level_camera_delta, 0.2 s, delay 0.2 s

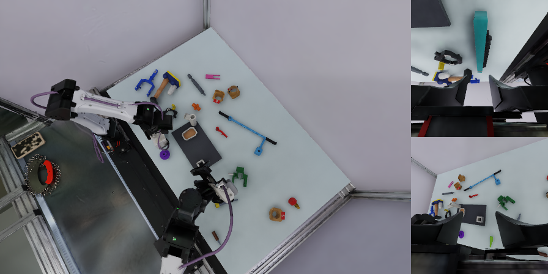R 33 699 57, 60 40 69, 60 35 -72, 85. L -257 882 321, -9 97 21, -86 3 -51, 52. Camera 955, 0 97 26, 100 0 0

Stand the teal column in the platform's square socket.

L492511506501501505499
